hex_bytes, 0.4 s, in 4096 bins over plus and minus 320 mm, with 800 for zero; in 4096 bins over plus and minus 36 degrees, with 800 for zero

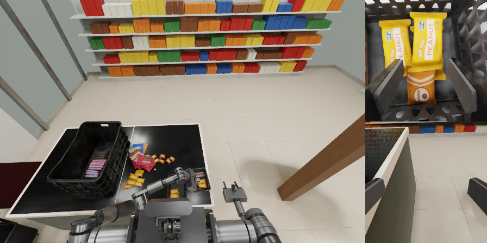R 361 1206 488, -2 37 93, 100 1 2, 80. L 111 1270 503, 51 86 1, 7 -3 -100, 43. Camera 1312, -1 71 70, 100 1 0

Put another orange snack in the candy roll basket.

80080080080080080002083980D6127F880A80A5D5
